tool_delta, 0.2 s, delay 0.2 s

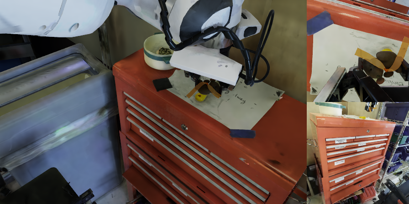R 142 471 531, 8 99 13, -89 1 46, 55. Camera 532, 0 70 72, 100 0 0

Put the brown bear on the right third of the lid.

R496437506499502509460
